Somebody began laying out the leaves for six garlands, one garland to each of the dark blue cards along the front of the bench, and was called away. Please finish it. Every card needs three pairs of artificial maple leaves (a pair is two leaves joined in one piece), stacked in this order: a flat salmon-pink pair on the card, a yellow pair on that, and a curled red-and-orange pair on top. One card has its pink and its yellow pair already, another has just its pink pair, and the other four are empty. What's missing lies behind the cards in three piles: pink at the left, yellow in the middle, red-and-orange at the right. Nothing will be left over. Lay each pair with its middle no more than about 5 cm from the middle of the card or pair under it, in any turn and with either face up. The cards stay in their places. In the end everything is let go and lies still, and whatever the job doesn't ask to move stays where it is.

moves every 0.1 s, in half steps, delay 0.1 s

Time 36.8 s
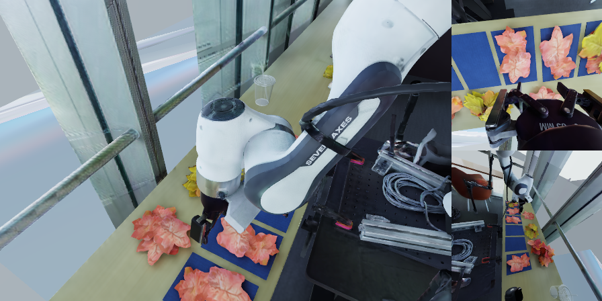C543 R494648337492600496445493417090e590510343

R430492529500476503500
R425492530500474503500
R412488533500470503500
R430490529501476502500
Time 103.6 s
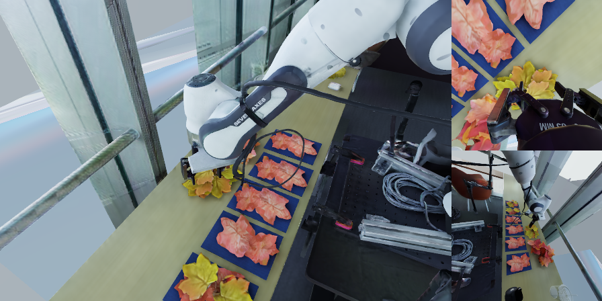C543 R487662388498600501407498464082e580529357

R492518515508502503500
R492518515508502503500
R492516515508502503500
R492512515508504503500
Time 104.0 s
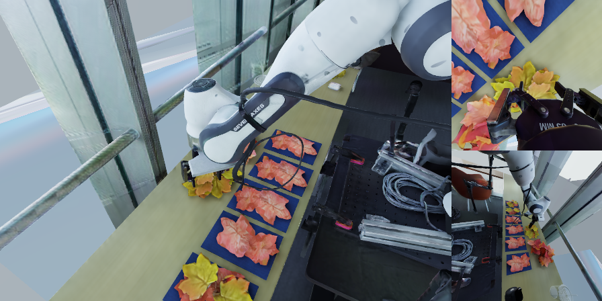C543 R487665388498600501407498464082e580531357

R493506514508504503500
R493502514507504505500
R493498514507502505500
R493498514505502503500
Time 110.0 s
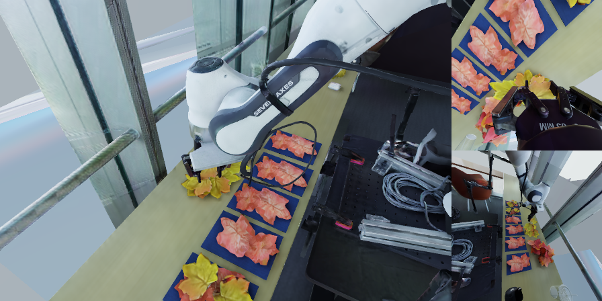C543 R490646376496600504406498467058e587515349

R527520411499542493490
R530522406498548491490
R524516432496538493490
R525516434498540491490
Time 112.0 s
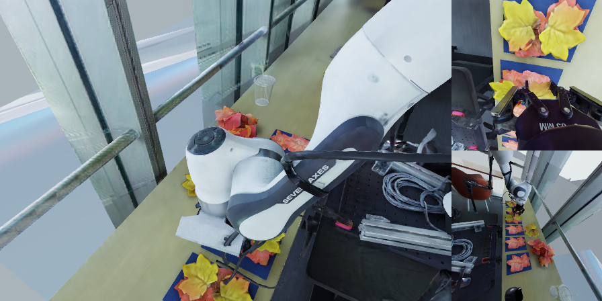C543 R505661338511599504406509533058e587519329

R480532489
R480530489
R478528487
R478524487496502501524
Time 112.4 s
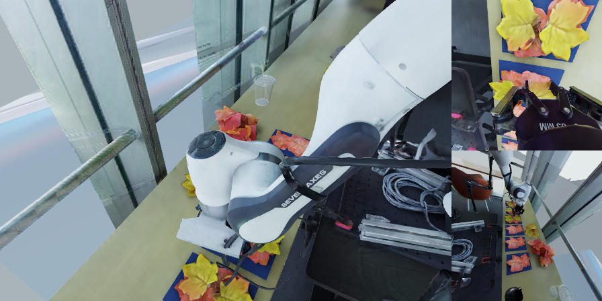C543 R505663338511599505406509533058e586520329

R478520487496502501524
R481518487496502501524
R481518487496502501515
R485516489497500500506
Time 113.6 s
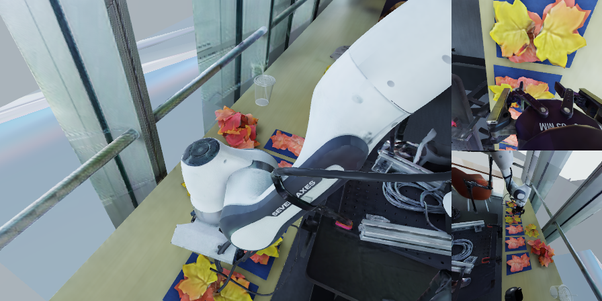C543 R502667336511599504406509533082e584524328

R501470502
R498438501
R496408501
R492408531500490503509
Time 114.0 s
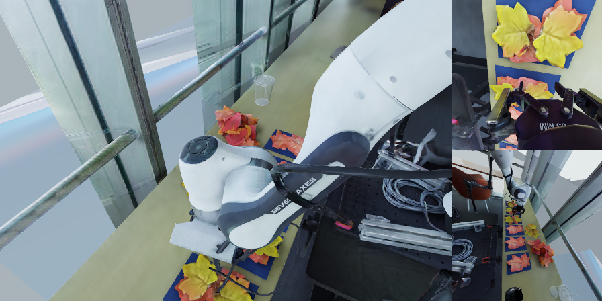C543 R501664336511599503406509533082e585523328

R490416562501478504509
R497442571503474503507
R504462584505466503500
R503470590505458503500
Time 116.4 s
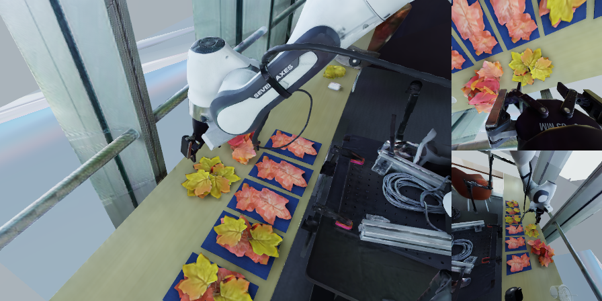C543 R487638394492599512426502433090e588513354

R492490518505494503500
R492490518505494503500
R492492515504494502500
R495496510
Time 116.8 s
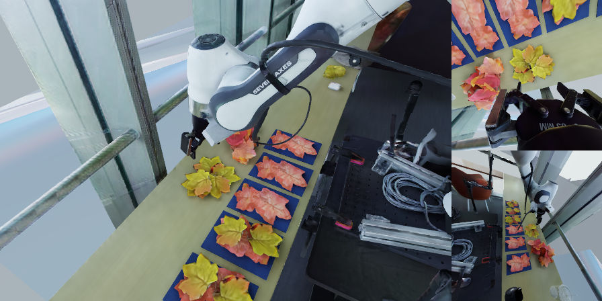C543 R486637396491599513427502431090e588513355

R495498507
R497500503
hold
hold
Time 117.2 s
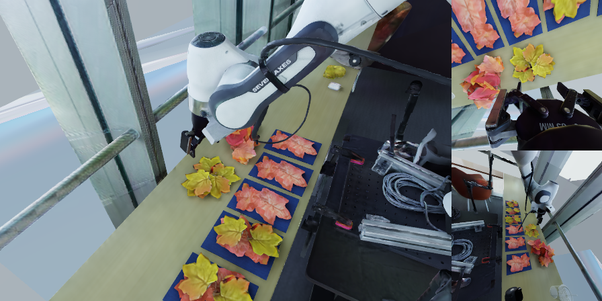C543 R486637397490599513428502431090e588513356

hold
R498500504
hold
hold
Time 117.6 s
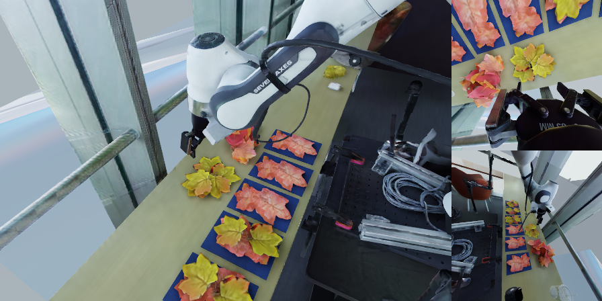C543 R486637397491599514429503429090e588513356

hold
hold
hold
hold
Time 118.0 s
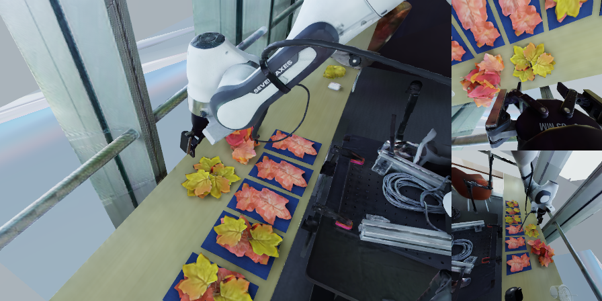C543 R485637397490599514429503430090e588513356

hold
hold
R493506495500494500487
R487512490500488500487
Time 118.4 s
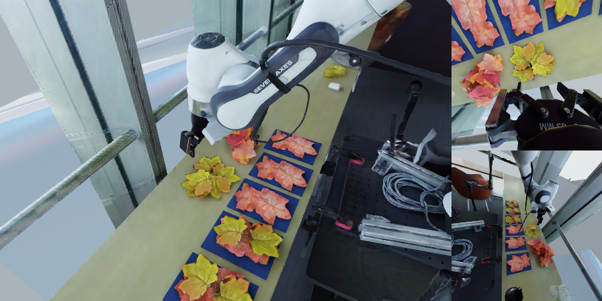C543 R485637397490599514429503430089e588514356

R478520487500474497489
R473526487500460494500
R467530489501450492500
R465532493501446492500
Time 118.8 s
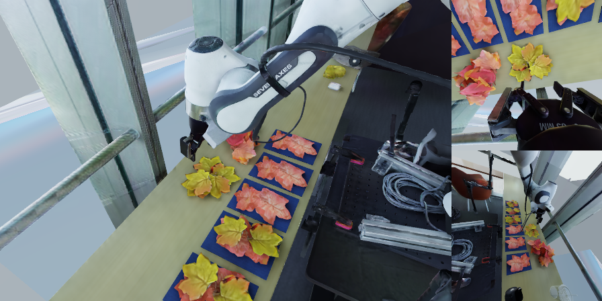C543 R483639394489599513437504422077e588515357

R465534493501444492500
R466534495499444490500
R468534493499444490500
R469534492501444489500
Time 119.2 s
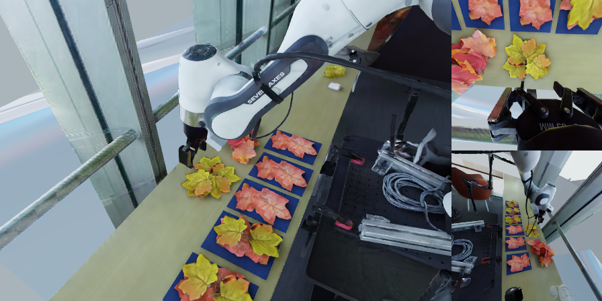C543 R479643393489599511460505409077e585520360

R472536492501444489500
R472538492499442490500
R474540494499442490500
R476542497499442490500
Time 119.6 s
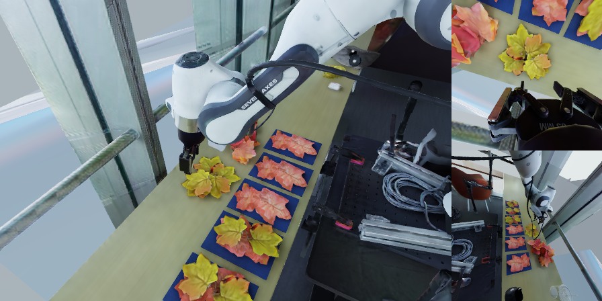C543 R475647391489599509486507401077e583525362

R479544497501444492500
R480544498501444492500
R482554497499452493500
R483564499499460493500
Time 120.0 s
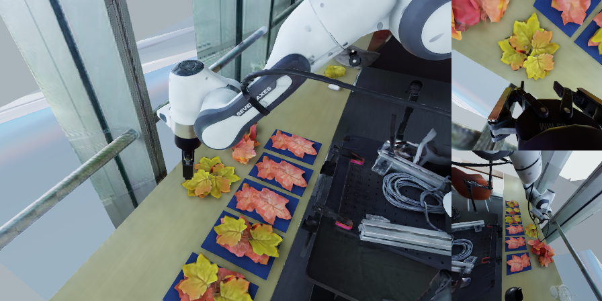C543 R473652390490599506512508401077e581531365

R487552500498474494500
R489554502499484496500
R491550502499490496500
R491540502499492496500
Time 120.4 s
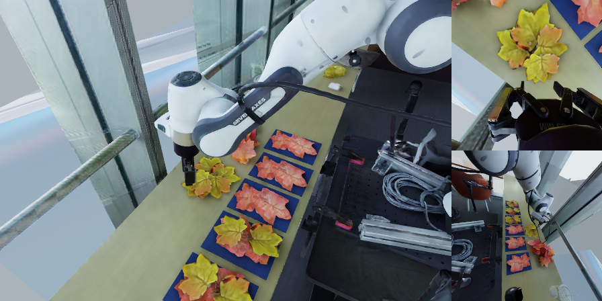C543 R472659390491599505523507403077e580537367

R493536501500492497500
R493534501500494497500
R494530500500494497500
R494528500500494497500
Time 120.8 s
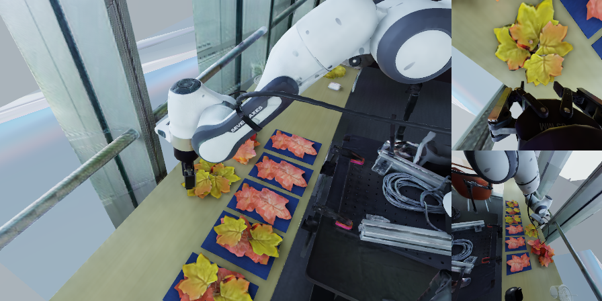C543 R471664391491599505524507403077e579541367

R494528500500494497500
R494526500500494497500
R494526500500494497500
R496524498500494497500
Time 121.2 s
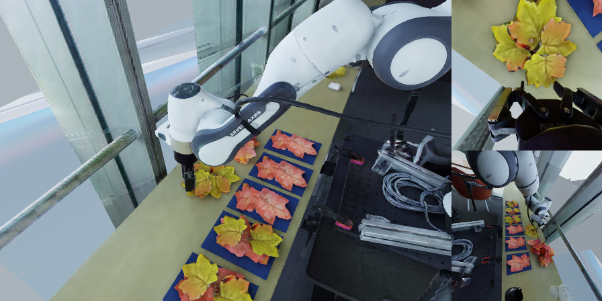C543 R471667391491599505524507403077e578544367

R496520498500494497500
R496514498500494497500
R497510497500494497500
R497508497500494497500
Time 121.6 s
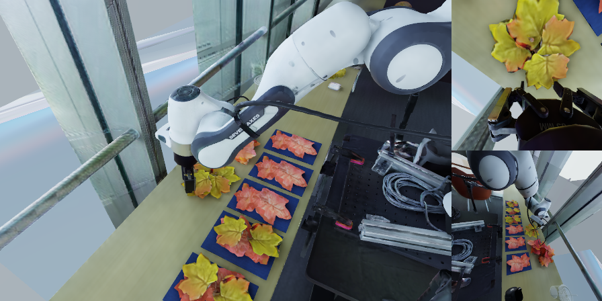C543 R470668391491599505523507403077e578546367

R500508497500494497500
R500508497500494497500
R500508497500494497500
R500506497
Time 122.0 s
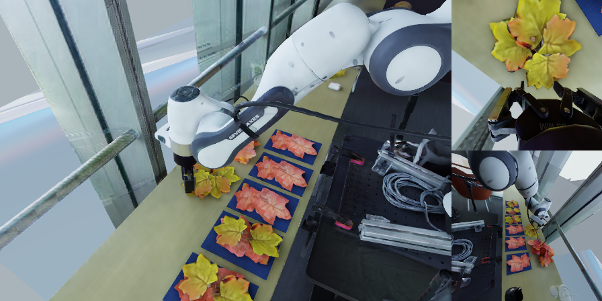C543 R470669391491599505525507403077e578547367

R500504497
hold
hold
hold
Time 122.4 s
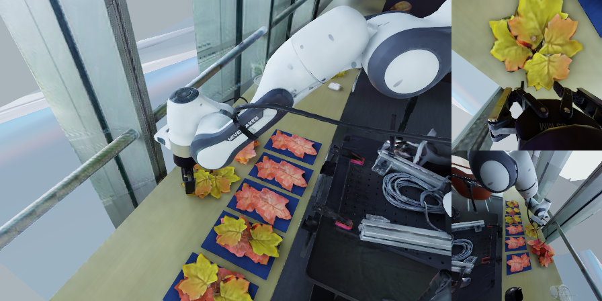C543 R470670391492600505527507404077e578548367

hold
hold
hold
R501498502500502500460
R501498502500502500460
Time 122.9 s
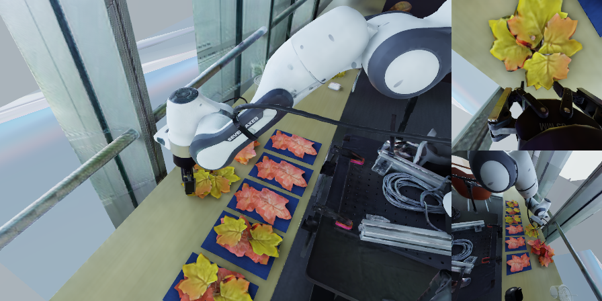C543 R470670391492600505527507404076e578548367

R501498502500502500463
R501498502500502500473
R503498500500502500479
R503500500500502500480
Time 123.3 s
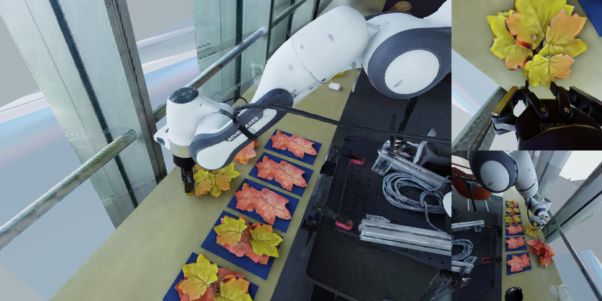C543 R470670391492600505527507404058e578548367

R503500500500500500480
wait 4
R500498503
R498496507
R493492516
R487490525
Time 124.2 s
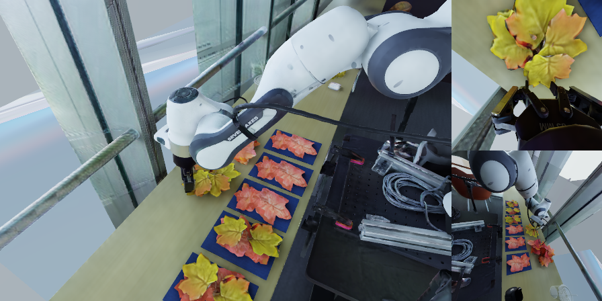C543 R470670391492600505526507404057e578548367

R479484534
R470482542
R466470543
R464462544
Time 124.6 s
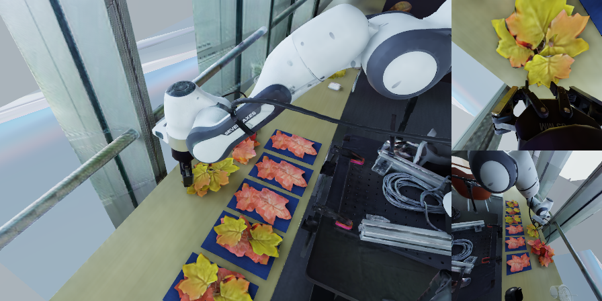C543 R469666395493600506526508404057e578548368

R475442526
R486424512
R511432491
R531440478
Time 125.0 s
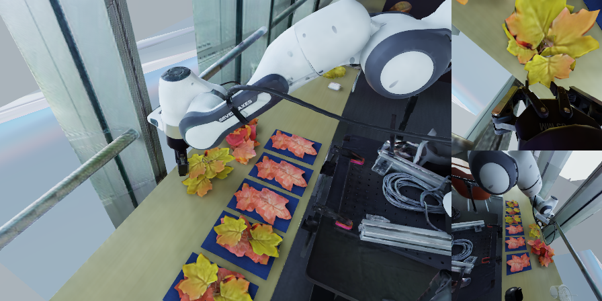C543 R465659400491599507526509404057e578548369

R546454471
R549466468
R545472469
R536480474
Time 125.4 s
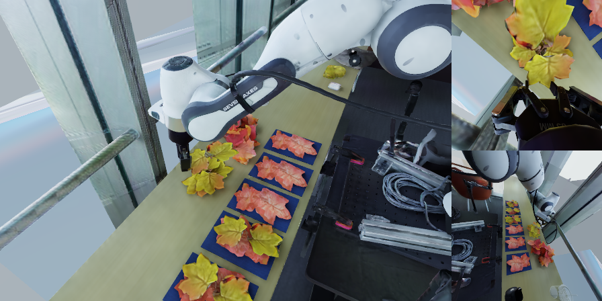C543 R469653398492600506526508404057e580539368

R532482475
R527484477
R526486478
R523486478
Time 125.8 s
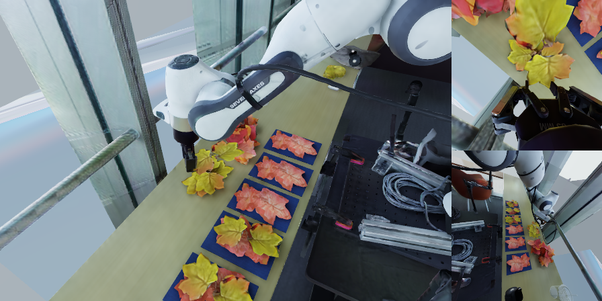C543 R473651396493600506527507404057e581533368

R523484478
R517486480
R513486484
R507488486
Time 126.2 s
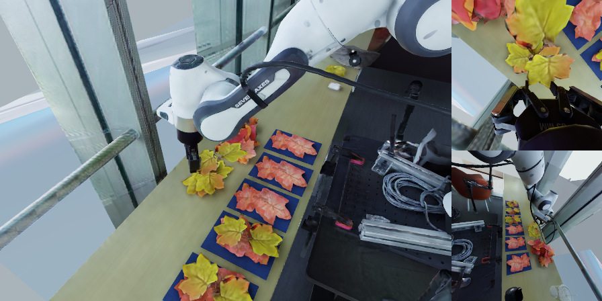C543 R475651395493600506527507404057e582530368

R502488487
R501490489
R500490487
R501492489
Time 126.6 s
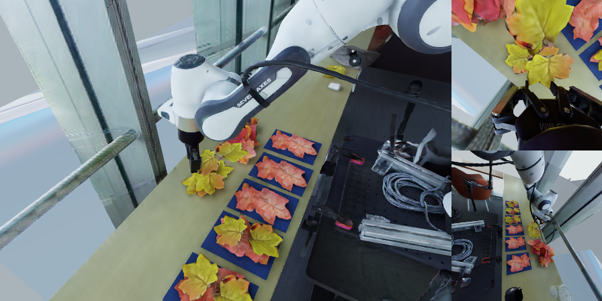C543 R476650395493600505527507404057e583529367

R501492492
R502496499
R501498504
R501500507
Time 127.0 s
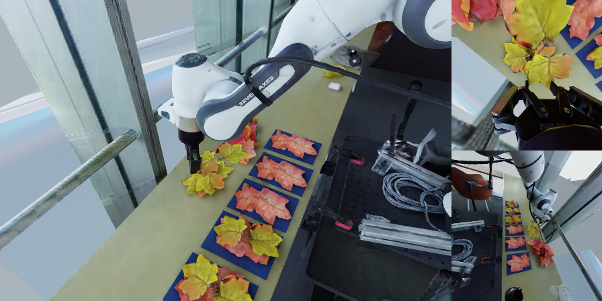C543 R476649393492600504526506404057e583527367

R500502506
hold
hold
hold
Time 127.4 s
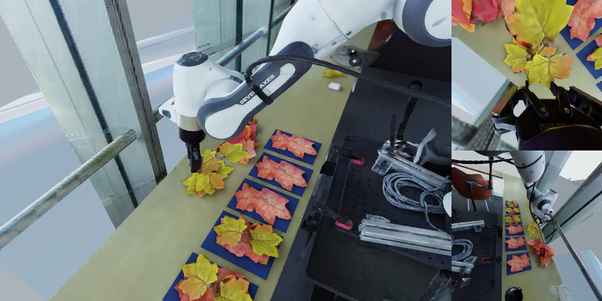C543 R476649393492600504526506404057e584527368

hold
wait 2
R510504499500504500490
R523506496500508500490
R543510492502524499490
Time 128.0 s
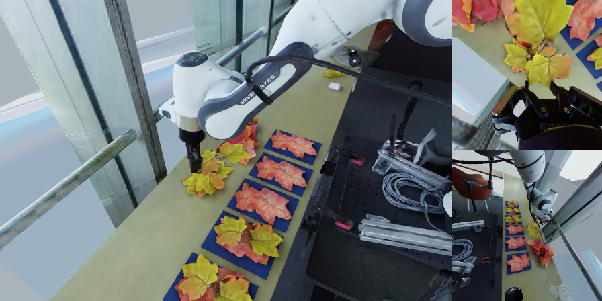C543 R476649393491600504526506404057e584527368

R562508492503538500490
R573504493504548499490
R579500493506552500490
R582498491506554500490
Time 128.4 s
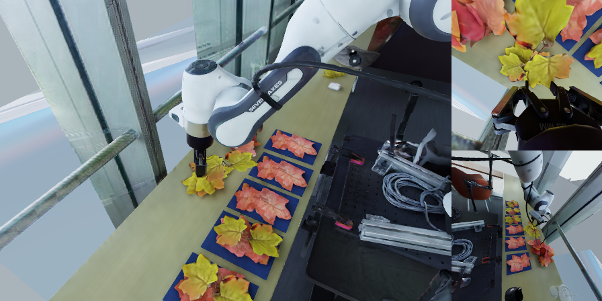C543 R483653392492600506509507401057e585524366

R582496491507556502490
R582498491505558503490
R580498489505558503490
R580500489504558505490
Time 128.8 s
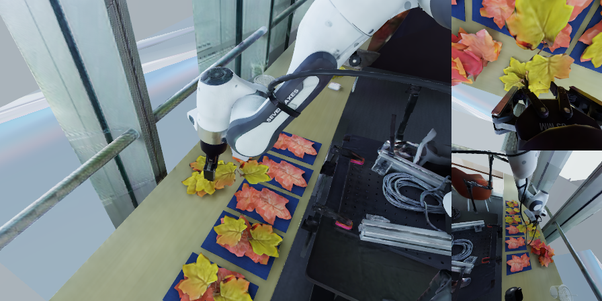C543 R493655390493599511482509402057e586518361

R577502489504558505490
R574504492505558506490
R572506491504558507490
R564508492504550507490
